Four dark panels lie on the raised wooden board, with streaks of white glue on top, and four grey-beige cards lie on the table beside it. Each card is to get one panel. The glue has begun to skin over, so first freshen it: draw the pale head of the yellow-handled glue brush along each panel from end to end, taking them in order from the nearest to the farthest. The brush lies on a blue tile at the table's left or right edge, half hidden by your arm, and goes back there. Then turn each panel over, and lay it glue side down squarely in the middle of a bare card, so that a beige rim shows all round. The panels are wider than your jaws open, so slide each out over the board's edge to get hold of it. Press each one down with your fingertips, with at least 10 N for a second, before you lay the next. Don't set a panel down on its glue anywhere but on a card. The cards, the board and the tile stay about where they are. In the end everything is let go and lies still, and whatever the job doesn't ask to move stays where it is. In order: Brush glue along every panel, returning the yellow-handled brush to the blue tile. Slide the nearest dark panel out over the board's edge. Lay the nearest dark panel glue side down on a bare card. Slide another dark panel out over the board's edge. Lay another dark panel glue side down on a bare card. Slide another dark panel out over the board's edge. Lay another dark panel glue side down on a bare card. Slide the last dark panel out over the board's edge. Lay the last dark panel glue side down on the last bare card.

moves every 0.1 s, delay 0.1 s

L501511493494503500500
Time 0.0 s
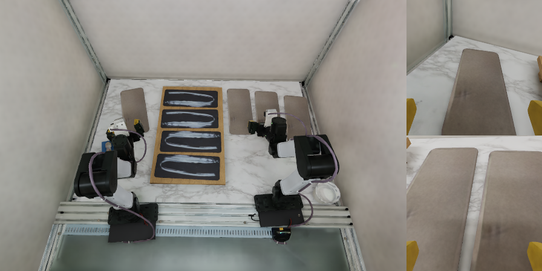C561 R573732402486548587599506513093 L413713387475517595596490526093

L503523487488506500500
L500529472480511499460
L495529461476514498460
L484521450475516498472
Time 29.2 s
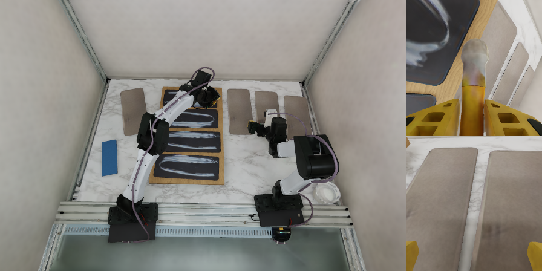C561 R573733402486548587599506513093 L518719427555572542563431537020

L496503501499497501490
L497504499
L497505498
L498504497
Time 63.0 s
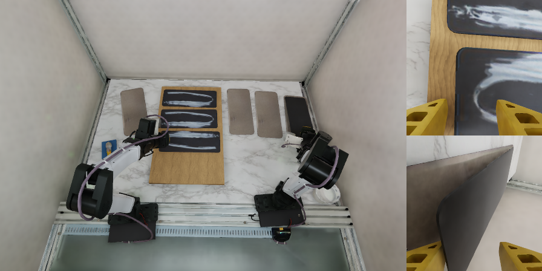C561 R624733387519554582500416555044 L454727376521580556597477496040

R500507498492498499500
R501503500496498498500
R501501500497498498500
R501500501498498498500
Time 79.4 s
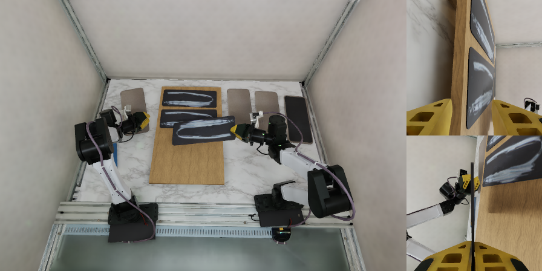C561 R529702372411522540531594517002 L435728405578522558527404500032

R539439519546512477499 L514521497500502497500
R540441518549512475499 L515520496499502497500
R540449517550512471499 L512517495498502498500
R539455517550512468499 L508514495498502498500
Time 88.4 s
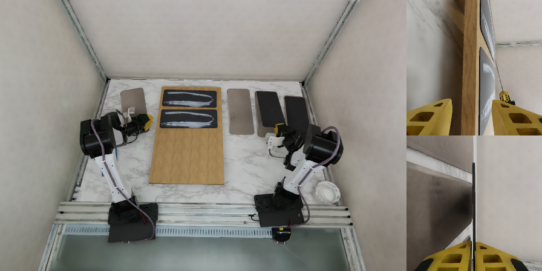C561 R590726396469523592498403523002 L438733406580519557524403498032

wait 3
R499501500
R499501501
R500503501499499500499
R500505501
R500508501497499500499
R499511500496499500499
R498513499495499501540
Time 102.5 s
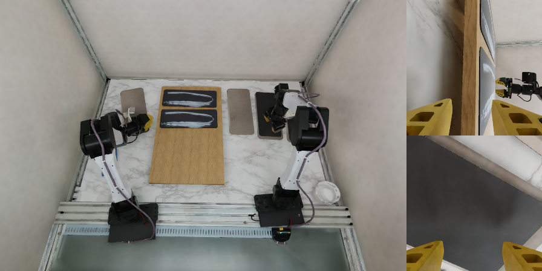C561 R586741397501600508538507408050 L438733406580519557524403498032

R500497479506542506500
R500501485505529504500
R501503491505519503500
R500504495504511501500
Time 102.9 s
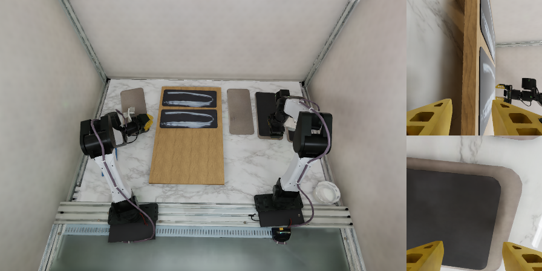C561 R585742390501600508503508400050 L438733406580519557524403498032

R500505496503506500500
R500503496503504500500
R499503496501502500500
R499502495
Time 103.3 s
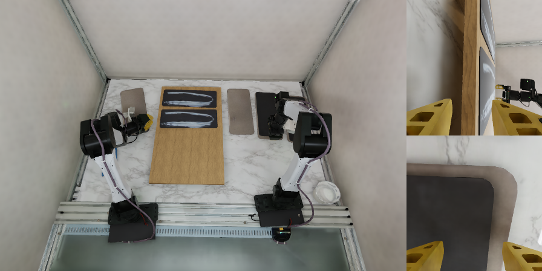C561 R585743390501600508499508400050 L438733406580519557524403498032

R499501496
R499501496
R499501496
R499501496
R499501496
R499500498
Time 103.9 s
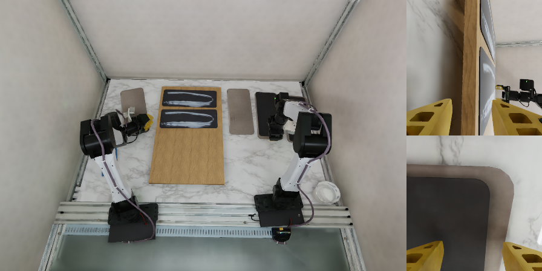C561 R585744389501600507498508400050 L438733406580519557524403498032

R499497501503501500500
R500495503503501500500
R500495503
R500497502
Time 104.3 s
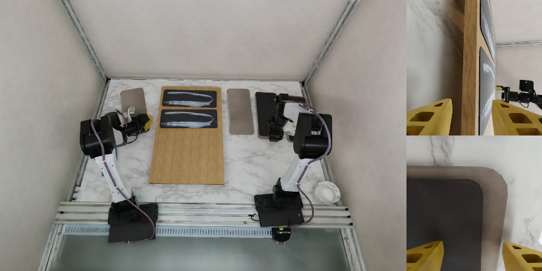C561 R585744388501600509497509400050 L438733406580519557524403498032

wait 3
R502494500500501497500
R504489500499502494500
R509485498497503487536
R512483497495504480536
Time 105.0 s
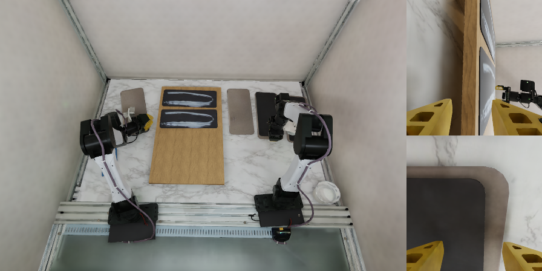C561 R585743389503599510495510401059 L438733406580519557524403498032

R516482498493504470518
R519484497491505462500
R520488499490505455500
R521494499488505451500
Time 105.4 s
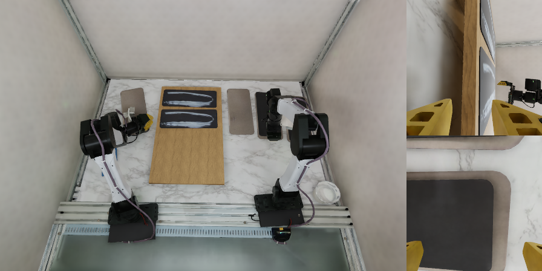C561 R586738391526596509495511401085 L438733406580519557524403498032

R520499499488504453500
R519499501490503457500
R517502499492501467500
R514505498492500475500
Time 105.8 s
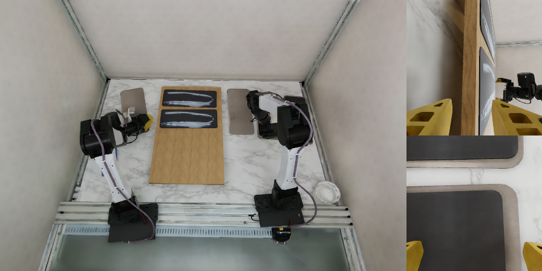C561 R587740394559581502495506400085 L438733406580519557524403498032

R511507496493500484500
R508508497495499490500
R506505497496499493500
R504504498496498495500
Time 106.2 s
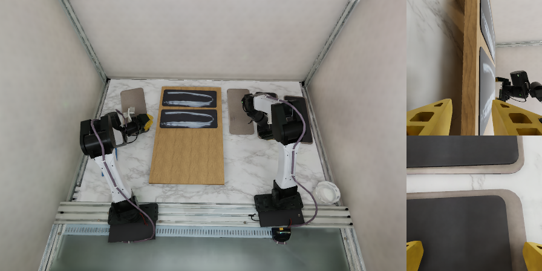C561 R589742395566575500494505400085 L438733406580519557524403498032

R505504498496498495500
R505504497496498495500
R505504497496498494500
R505504496495498494500
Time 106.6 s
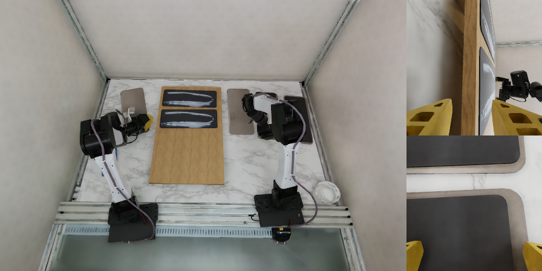C561 R589743395566575500494506400085 L438733406580519557524403498032

R505504496495498494500
R505504496495498495500
R504503496495499495500
R502501496496499497500
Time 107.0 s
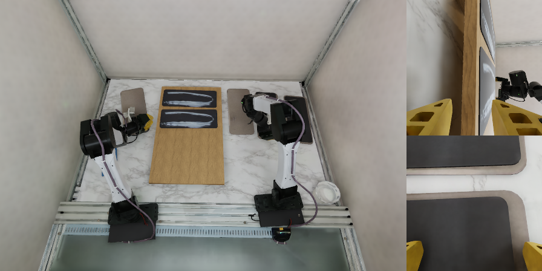C561 R589744395568573500495505400085 L438733406580519557524403498032

R501499497497499498500
R501497498
R501497498
R500497499
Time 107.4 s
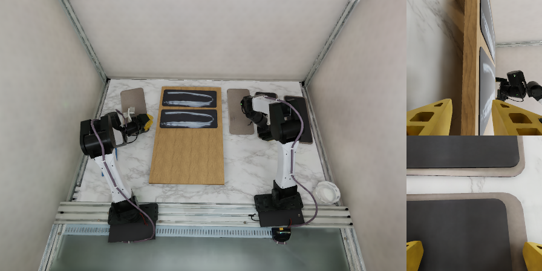C561 R590744394570572499496502400085 L438733406580519557524403498032

R500498500
R500498501
R499498502
R499499502
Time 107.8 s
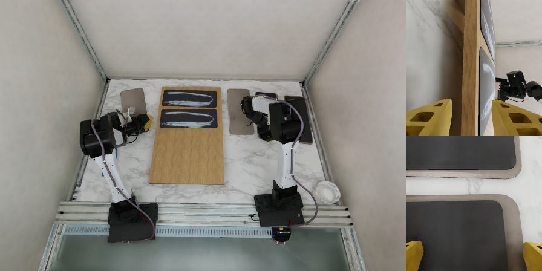C561 R590744393570571498496501400085 L438733406580519557524403498032

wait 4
R499501500
R499504500
R498507499500501502500
R495514498499501504500
R492521496498502506500
R488530493497503510500
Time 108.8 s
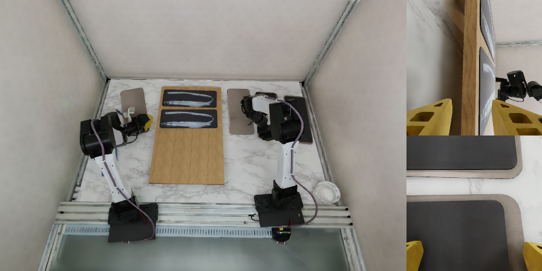C561 R590744394570572498496501400085 L438733406580519557524403498032

R485536492496503512500
R484538492497504513500
R483541491496504514500
R483541490496504514500
R482542490496504515500
R482542489496504515500
R482542488496504515500
R481543488496504515492
R481543487496504515492
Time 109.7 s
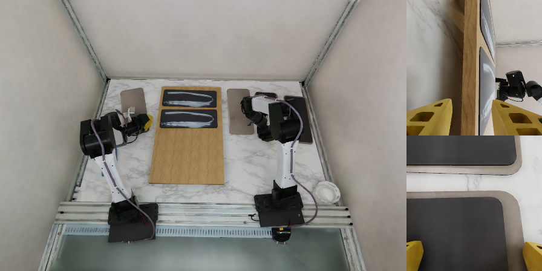C561 R590745393569572497495501400084 L438733406580519557524403498032

R481543485495504515495
R481543484495504516500
R482542484495504515500
R482541484495504514500
R486533487496503512500
R490525489497502509500
R494513492498501505500
R499500494500500501500
R500493495500500500500
R501486496500500499500
R501485496
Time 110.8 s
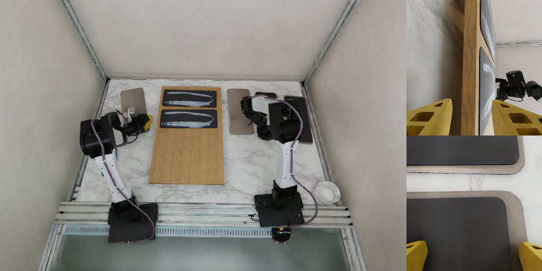C561 R590745394570572498495501400078 L438733406580519557524403498032

R501483496
R500484499
R500485501503500500500
R500486502504500501500
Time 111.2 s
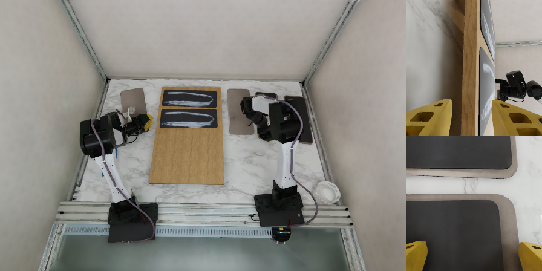C561 R590744392570571496496498400078 L438733406580519557524403498032

R500487502504500501500
R500488502504500500500
R500489502503500500500
R500492501
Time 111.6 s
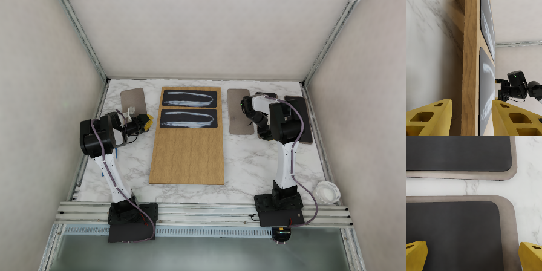C561 R590742393570571497496500400078 L438733406580519557524403498032

R500495500
R500497500
hold
hold
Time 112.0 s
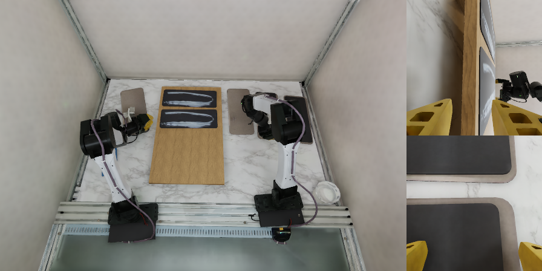C561 R590741393570572498496501400078 L438733406580519557524403498032

hold
R500501501
R500502501502500500500
R499504500502500500511
R499507500502500501511
R499510498502500501506
